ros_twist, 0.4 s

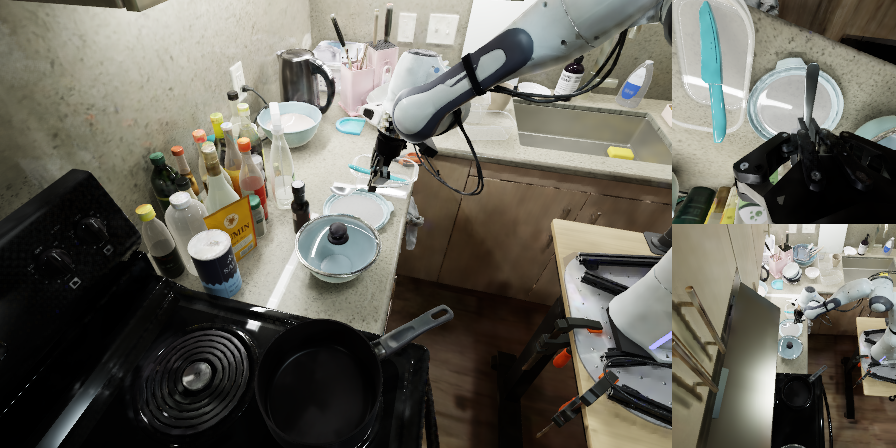R 641 -163 99, 22 8 -97, -33 94 0, 10. Camera 511 591 686, 21 -69 -69, -96 -29 0

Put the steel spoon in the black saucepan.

twist: {linear: {x: -0.030, y: 0.213, z: 0.143}, angular: {x: -0.07, y: 0.23, z: 0.00}}
gripper: {position: 0.000}
